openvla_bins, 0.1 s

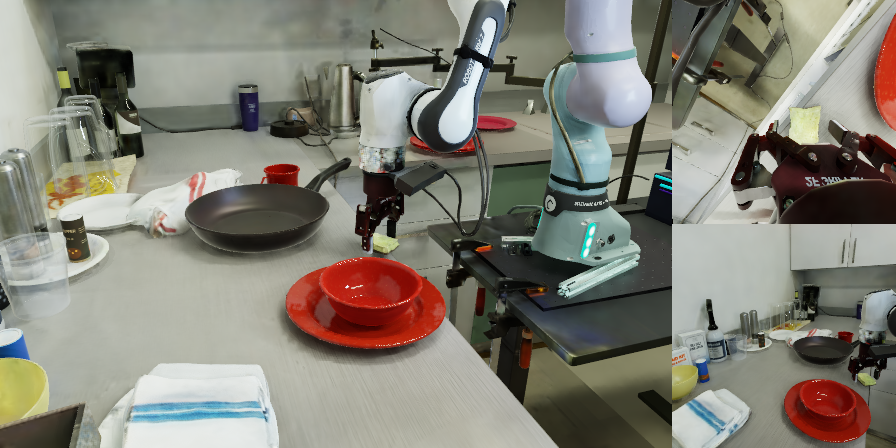R 90 43 1061, 1 92 39, -60 32 -73, 84. Camera 465, 0 -92 -39

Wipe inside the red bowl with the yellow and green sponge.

128 128 128 128 128 128 255
